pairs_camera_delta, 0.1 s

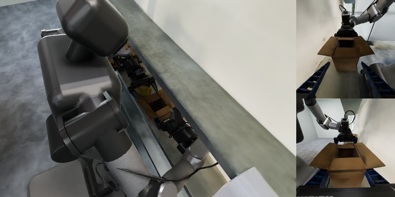R 65 63 916, -52 -55 65, 85 -40 34, 82. L 2 -15 984, 51 80 -31, -85 41 -34, 100. Camera 825, 0 -64 -77

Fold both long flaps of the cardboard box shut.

R: grip=-14 | L: position x=+12 y=+13 z=-15 rotation rx=+0.0 ry=-0.1 rz=+0.0 grip=+1
